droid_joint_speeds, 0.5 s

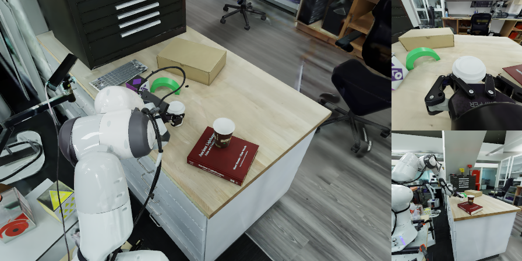R joints 46 36 -9 -105 -114 143 -35, 656 392 64, 91 -3 -41, -3 -100 -1, 71. Camera -40 -262 1017, 52 41 -75, 62 -78 0

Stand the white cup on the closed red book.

[-0.01, -0.08, 0.00, -0.02, 0.05, 0.03, -0.08, 0.18]
